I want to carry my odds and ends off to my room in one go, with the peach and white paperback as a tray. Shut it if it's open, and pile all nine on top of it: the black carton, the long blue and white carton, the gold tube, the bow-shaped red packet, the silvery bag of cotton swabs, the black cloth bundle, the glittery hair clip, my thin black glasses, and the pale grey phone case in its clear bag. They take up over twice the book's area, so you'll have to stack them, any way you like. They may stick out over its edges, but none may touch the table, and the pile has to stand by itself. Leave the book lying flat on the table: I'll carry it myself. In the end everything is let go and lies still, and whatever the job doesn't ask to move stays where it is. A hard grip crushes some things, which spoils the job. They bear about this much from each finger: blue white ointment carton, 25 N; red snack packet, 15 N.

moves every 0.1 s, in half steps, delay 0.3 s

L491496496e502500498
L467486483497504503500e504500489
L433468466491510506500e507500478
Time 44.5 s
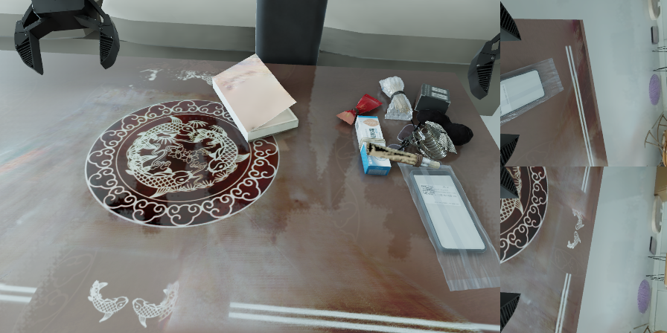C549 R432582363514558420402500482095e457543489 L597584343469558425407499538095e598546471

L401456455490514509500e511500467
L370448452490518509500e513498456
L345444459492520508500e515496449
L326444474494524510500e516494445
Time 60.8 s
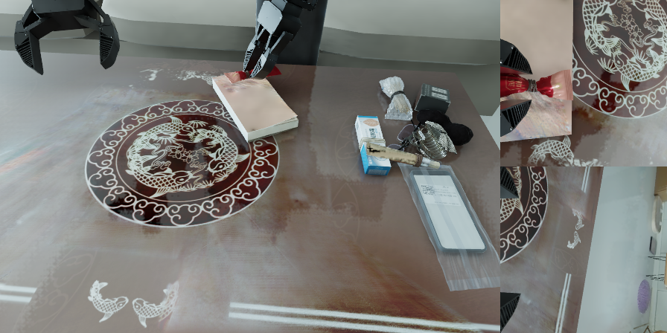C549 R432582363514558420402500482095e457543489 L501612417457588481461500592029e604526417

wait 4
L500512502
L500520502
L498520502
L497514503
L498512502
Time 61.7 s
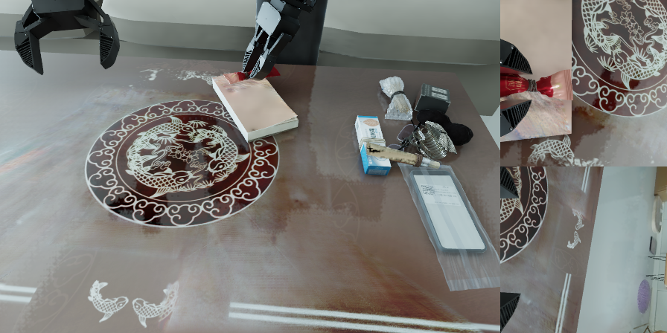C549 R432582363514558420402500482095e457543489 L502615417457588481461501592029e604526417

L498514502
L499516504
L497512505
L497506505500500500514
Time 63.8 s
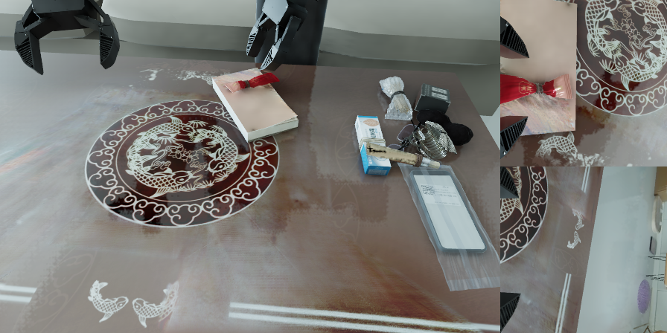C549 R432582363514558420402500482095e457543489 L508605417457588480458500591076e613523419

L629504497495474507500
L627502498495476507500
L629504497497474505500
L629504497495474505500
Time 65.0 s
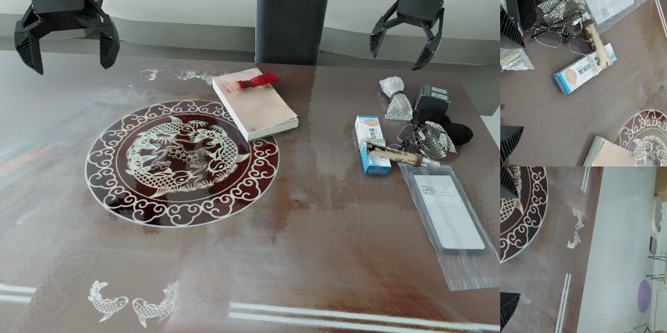C549 R432582363514558420402500482095e457543489 L583606408464577447418500557083e657493451

L571512498498490502500
L553510500500492500500
L527504500
L511502502
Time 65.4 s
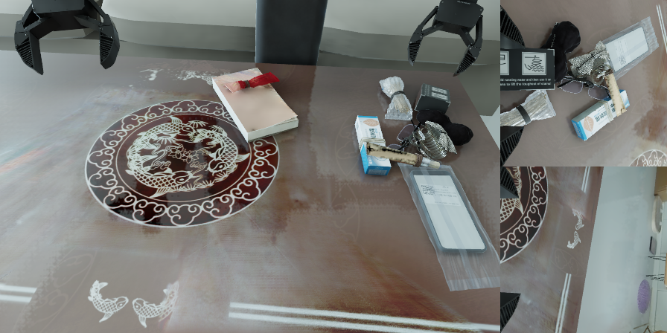C549 R432582363514558420402500482095e457543489 L602608407468574441412500548083e658489454

hold
hold
hold
hold
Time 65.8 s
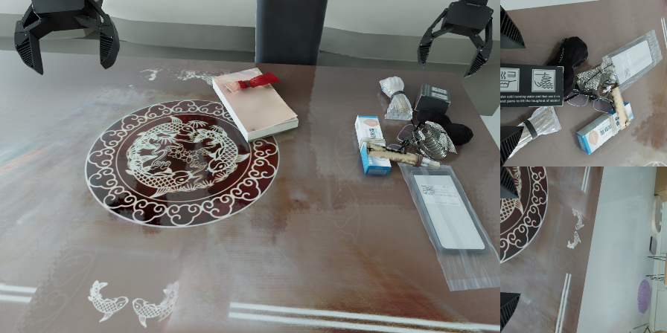C549 R432582363514558420402500482095e457543489 L605609407469574441411500546083e658490454

L499516494
L495530487
L490532484
L495518487
L497512488
L495514489
L493514489
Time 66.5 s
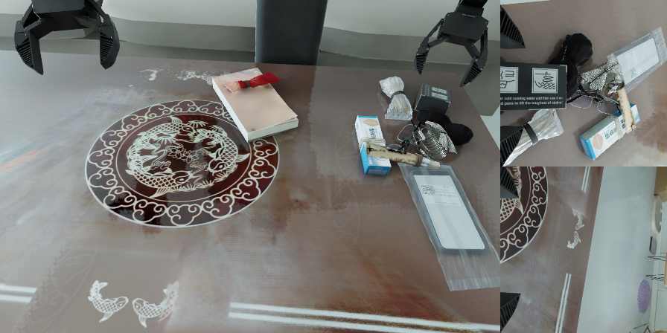C549 R432582363514558420402500482095e457543489 L605615405470575441411500546083e657494453

L495512489
L495512489
L496512491
L496510491
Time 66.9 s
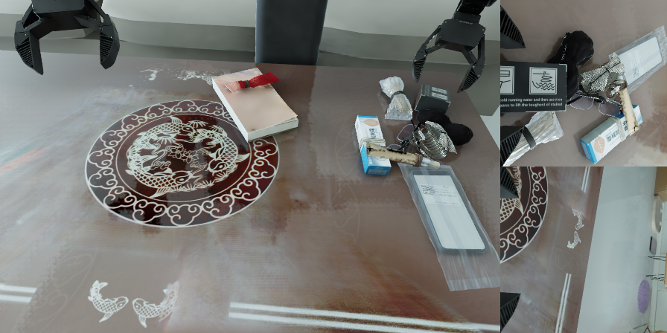C549 R432582363514558420402500482095e457543489 L604618404470575441411500546083e656496452

L497506495498500500494
L497500497498500500494
L498500498500500500487
L500500498500500500487
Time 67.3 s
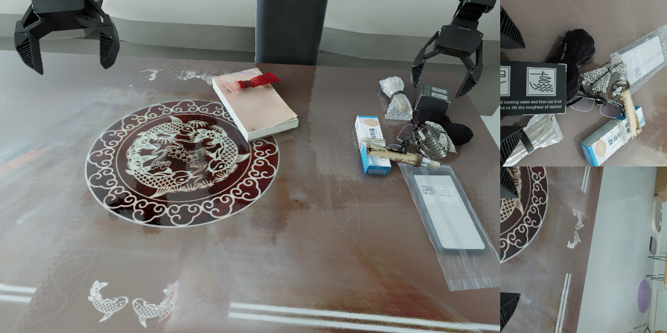C549 R432582363514558420402500482095e457543489 L604620402470574441411500546082e655498451

L499498496500500500487
L499498496500500500487
L499498496500500500487
L501498496500500500487
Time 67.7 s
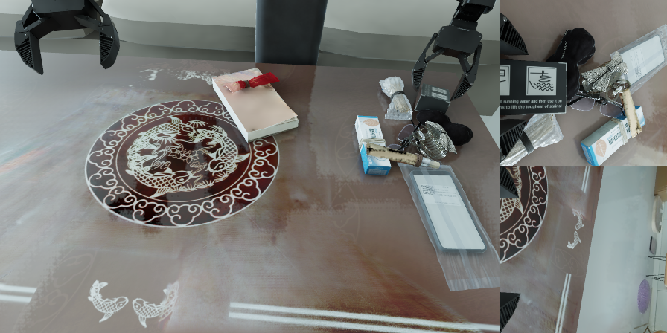C549 R432582363514558420402500482095e457543489 L604620403470575441411500546067e655499451

L500500498500500500487
L500500498500500500487
L500500500500500500494
L500500500500500500494
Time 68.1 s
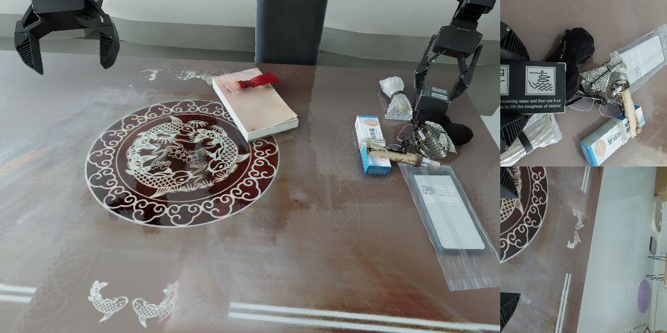C549 R432582363514558420402500482095e457543489 L604620402470575441411500546058e655498451

L500500500500500500494
L500500500500500500504
hold
hold
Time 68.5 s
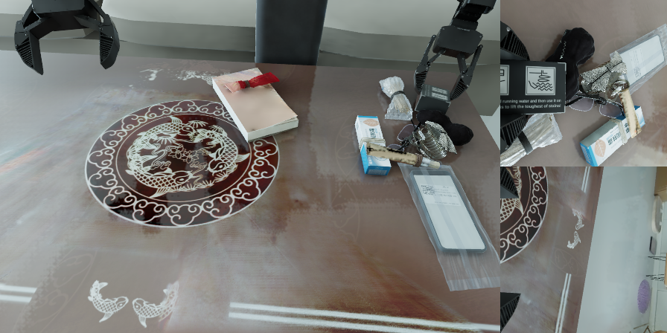C549 R432582363514558420402500482095e457543489 L604620402470575441411500546058e655497451

L498480500
L496460501
L488444501
L476436503498504500500
L448458508502510498500
L429482512503512495500
L397490517503518497500
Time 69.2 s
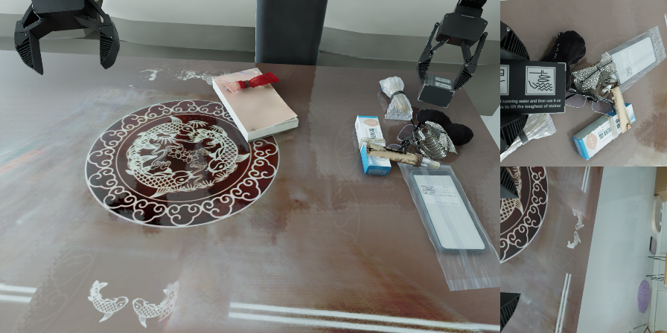C549 R432582363514558420402500482095e457543489 L601610403469575441412500547058e657492452

L383494525505520497500
L372494523505522497500
L372494523505522495500
L374494523505522495500
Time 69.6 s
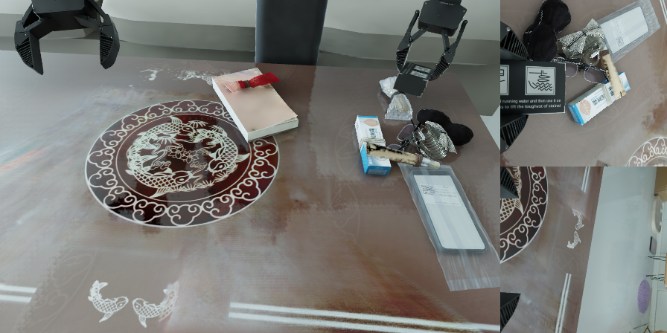C549 R432582363514558420402500482095e457543489 L584608408467579448418502556058e656494450

L372494525507522496500
L374496525507522494500
L374494523505522495500
L374494523505522497500
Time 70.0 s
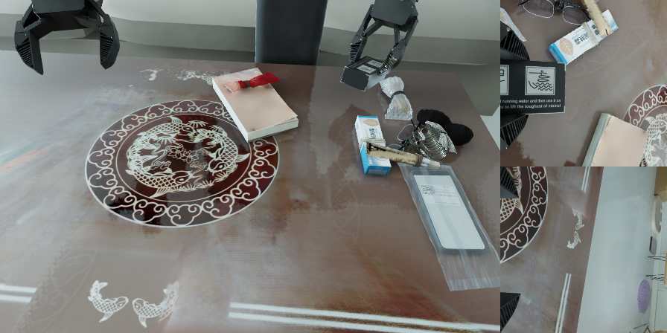C549 R432582363514558420402500482095e457543489 L559608413463583458428503569058e648505441

L376496524505522495500e412568456
L378498522505520493500e401566461
L376498524505520495500
L379500526505520495500
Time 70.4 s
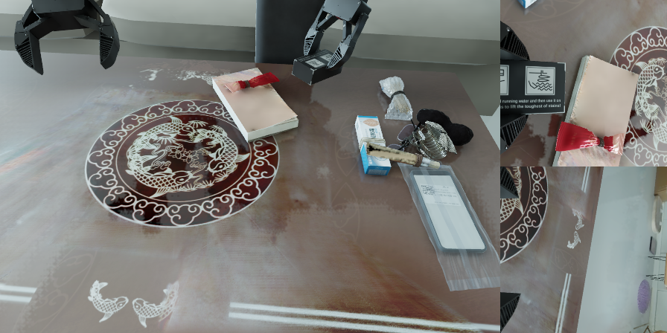C549 R432582363514558420402500482095e457543489 L534608419462587468440503580058e632518431

L380500521505520495500
L395500518505518495500
L412500512503514495500
L440500507501510496500
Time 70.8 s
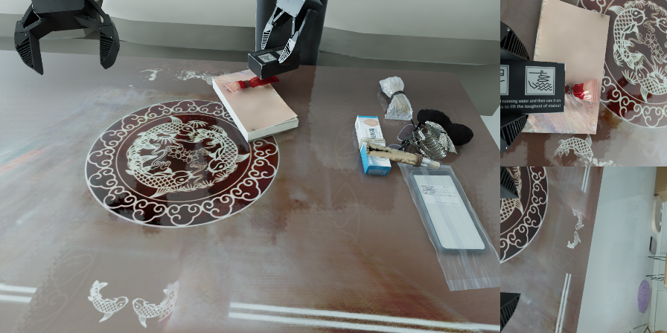C549 R432582363514558420402500482095e457543489 L508608425462590479453501588058e611528424

L456500506502508498500
L480502501
L492500500
hold
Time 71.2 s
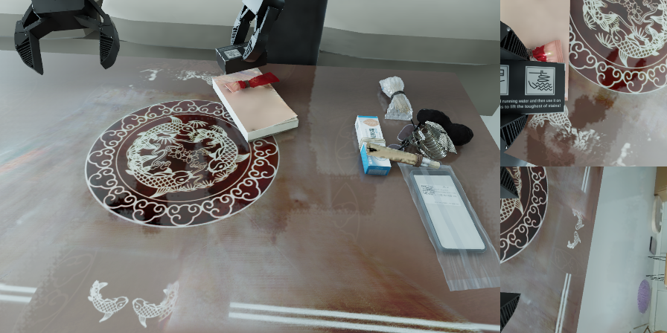C549 R432582363514558420402500482095e457543489 L495608428463591484460500592058e595531420

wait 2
L500514502
L500524502
L502528502
L501522504
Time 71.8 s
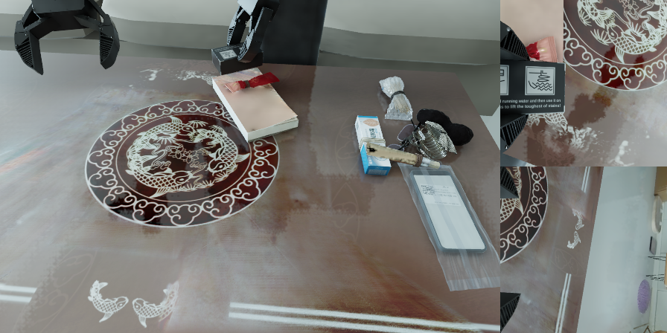C549 R432582363514558420402500482095e457543489 L493609427462591484461500592058e593531420

L501514504
L499512504
L498514502
L501516504
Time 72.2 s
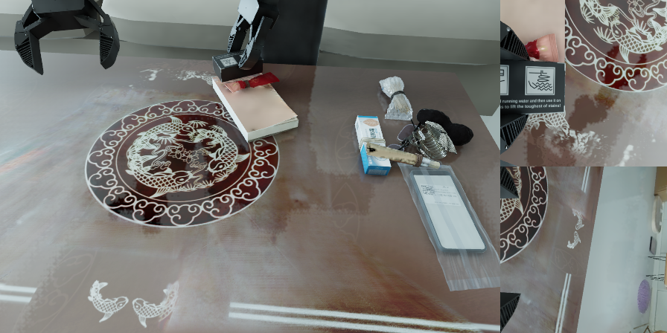C549 R432582363514558420402500482095e457543489 L494613427463591484461500592058e593531420

L501516504
L501514504
L503510503500500500514
L500504502500500500512
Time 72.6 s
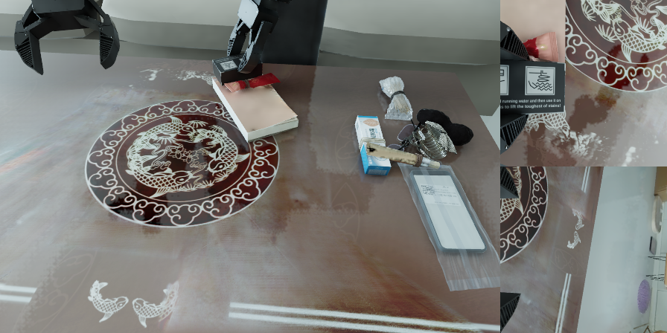C549 R432582363514558420402500482095e457543489 L493615427462591484461500592058e592532421

L501502504500500500509
L501502504
L501502504
hold
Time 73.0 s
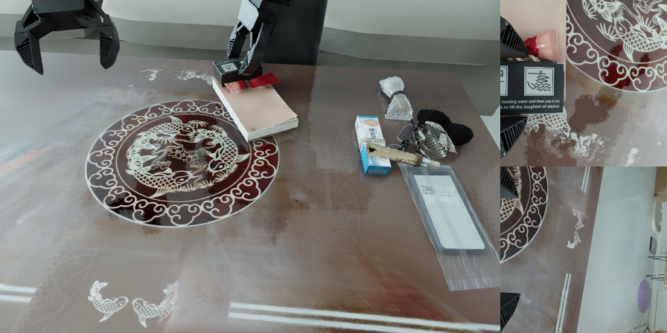C549 R432582363514558420402500482095e457543489 L494616427462591484461500592069e592532421

hold
hold
hold
hold
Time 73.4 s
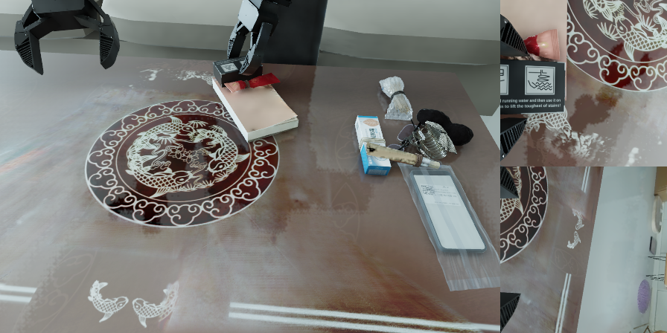C549 R432582363514558420402500482095e457543489 L494617428462591484461500592069e593532421

hold
L502480500
L503458497
L517456484502494500526
L531466473502490500526
L561486460502482500520
L581496449504474501509
L601502440506468499500
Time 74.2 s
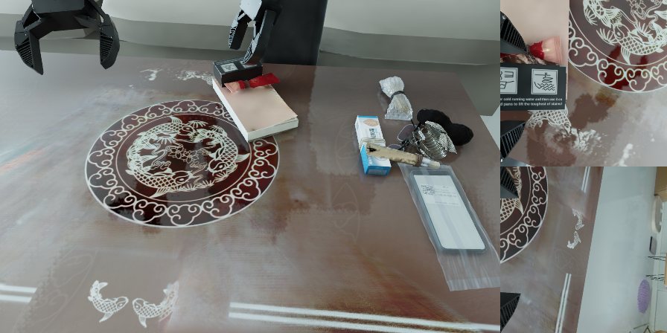C549 R432582363514558420402500482095e457543489 L497610426463592484458499591086e598530421

L607502439508468500500
L611502436508466500500
L614502435506466501500
L611502438506466501500
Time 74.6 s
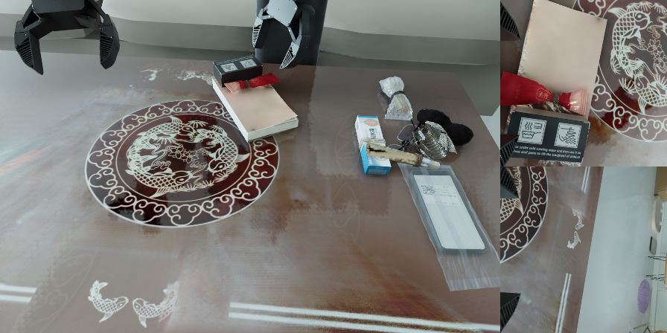C549 R432582363514558420402500482095e457543489 L516609415467592481440495580095e614526423

L613504437508466498500
L611502436508466500500
L615502431506464501500e557462532
L618504432506464499500e548464530
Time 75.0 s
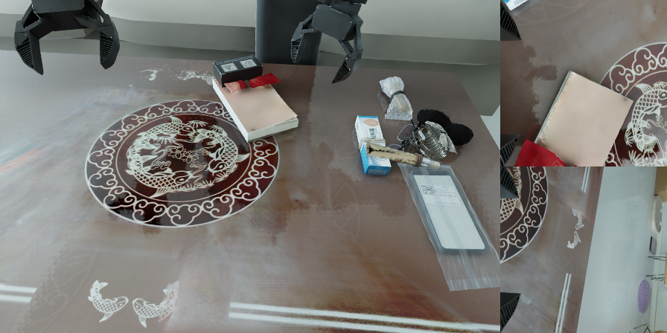C549 R432582363514558420402500482095e457543489 L540610402472594478422491562095e631518428

L614506435508464498500
L614504433508466498500
L615502431506466501500
L604500435504468499500
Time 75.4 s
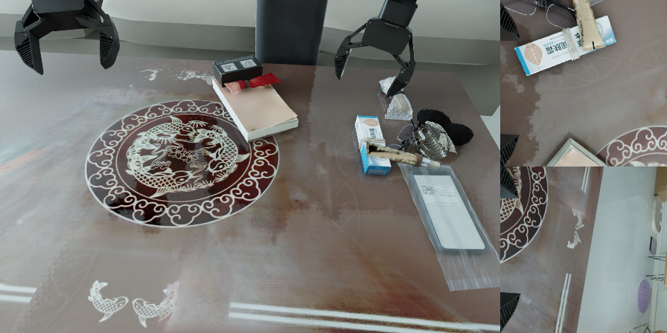C549 R432582363514558420402500482095e457543489 L563611389478595477409488540095e642510433

L591500442504472499500
L562498457502482500500
L548498467502486498500
L519498485502494502500
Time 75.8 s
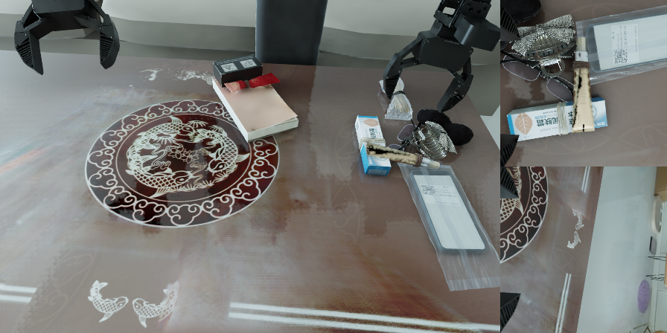C549 R432582363514558420402500482095e457543489 L583612378482596478403486519095e646504435

L506498490
L501496496
L501496496
L501496496
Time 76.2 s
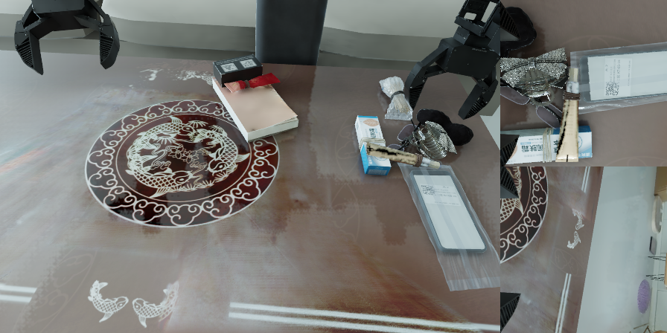C549 R432582363514558420402500482095e457543489 L589612375484596478402486513095e647503435

L501496496
L501498496
hold
hold
hold
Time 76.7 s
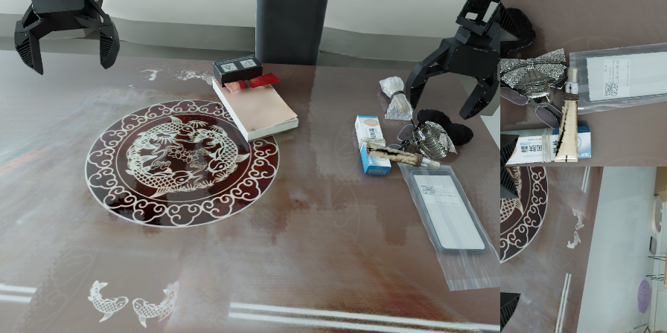C549 R432582363514558420402500482095e457543489 L589612374484596478402486513095e647503434

hold
L497516488
L497532476
L496540480
L500538490
L501532496
L500520498
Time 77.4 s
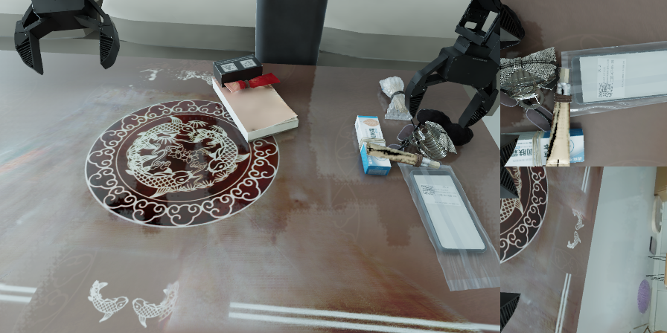C549 R432582363514558420402500482095e457543489 L589617370483596478402486513095e644505433

L500518500
L498518500
L498520500
L498518500
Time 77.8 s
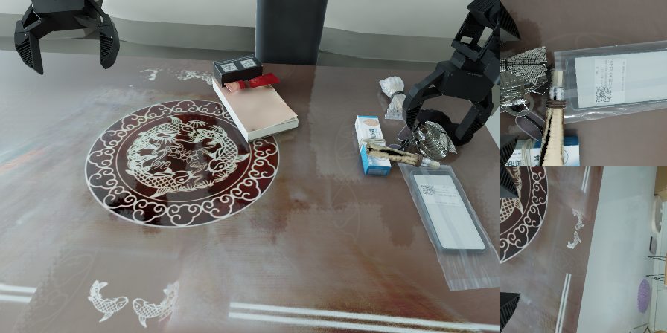C549 R432582363514558420402500482095e457543489 L589621369484596478402486513095e642508431

L498518502
L500518500
L498516502
L499510504500500498495
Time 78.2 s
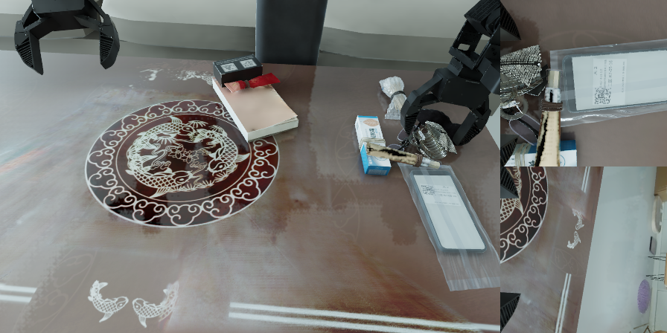C549 R432582363514558420402500482095e457543489 L589624368484596477402486513095e640510430

L499506504500500500495
L499504506500500500495
L499504506502500500490
L499504506502500500490
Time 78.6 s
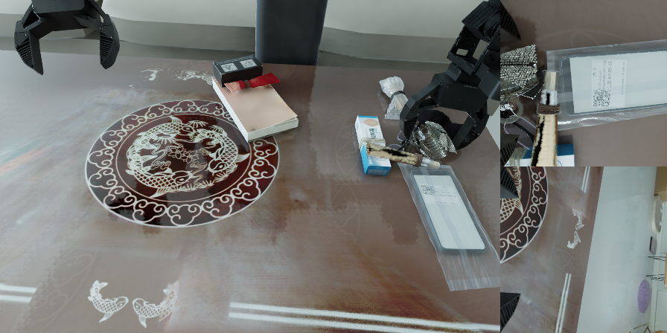C549 R432582363514558420402500482095e457543489 L589625368484596477402486513093e639511430

L501504504500500500490
L498502502500500500490
L499502504500500500490
L498500502500500500490
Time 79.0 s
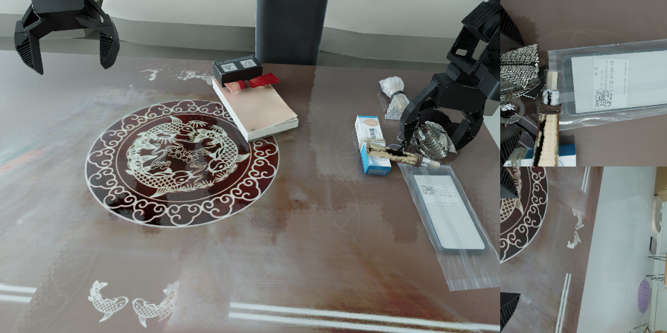C549 R432582363514558420402500482095e457543489 L589626368484596477402486513082e639511430

L500500502500500500490
L500500502500500500495
L500500500500500500495
L500500500500500500495
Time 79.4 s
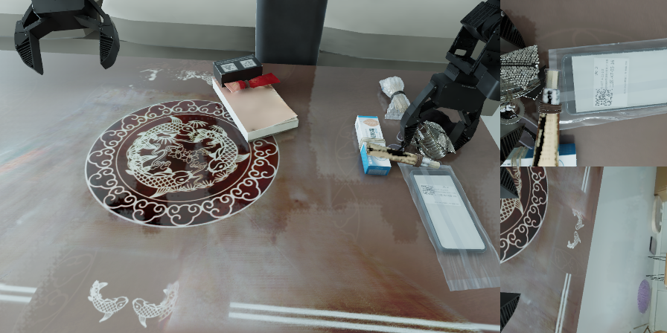C549 R432582363514558420402500482095e457543489 L589626368484596477402486513077e639511430

L500500500500500500505
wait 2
L498480502
L495460503
L488426503
L482400502498502500500
